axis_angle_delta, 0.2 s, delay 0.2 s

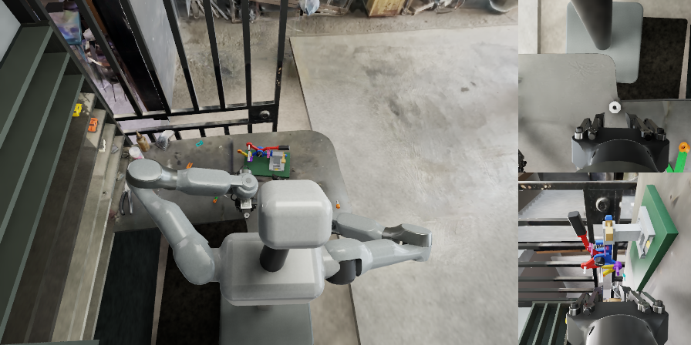R 455 -44 99, 72 70 0, 0 -1 -100, 32. L 302 87 59, 1 0 -100, -7 100 0, 40. Camera -184 39 1283, 49 -1 -87, -2 -100 0

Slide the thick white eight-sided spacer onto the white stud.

right position: 0.0 0.0 0.0; rotation: 0.20 -0.61 -0.77 0.1; gripper: 3.2
left position: -0.2 0.0 -1.8; rotation: 0.23 0.73 -0.64 0.2; gripper: 4.1
